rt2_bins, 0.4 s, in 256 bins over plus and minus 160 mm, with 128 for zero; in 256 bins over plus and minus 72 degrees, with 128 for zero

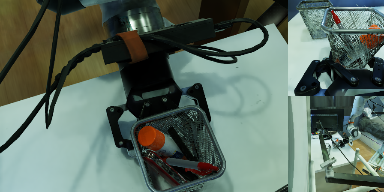R 498 200 29, 46 80 -39, 86 -50 -1, 76. Camera 648 291 557, -34 -32 -88, -69 73 0

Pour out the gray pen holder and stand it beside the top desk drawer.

0 120 128 137 128 128 154 109
